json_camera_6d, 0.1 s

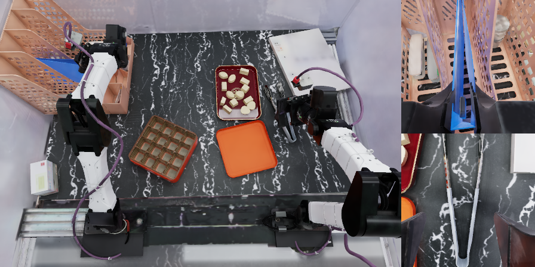R 314 -74 900, -19 -39 90, 96 -25 9, 86. L -415 -230 884, -95 -4 32, 14 -94 31, 17. Camera 894, -1 -34 -94
{"right": {"position": [0.314, -0.074, 0.900], "rotation": [-0.191, -0.886, -0.422, 0.963, -0.252, 0.094], "gripper": 0.086}, "left": {"position": [-0.415, -0.230, 0.884], "rotation": [-0.284, -0.339, -0.897, 0.145, -0.940, 0.309], "gripper": 0.017}}

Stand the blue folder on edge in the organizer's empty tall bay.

{"right": {"position": [0.314, -0.074, 0.900], "rotation": [-0.191, -0.886, -0.422, 0.963, -0.252, 0.094], "gripper": 0.086}, "left": {"position": [-0.414, -0.231, 0.883], "rotation": [-0.291, -0.336, -0.896, 0.148, -0.941, 0.305], "gripper": 0.000}}
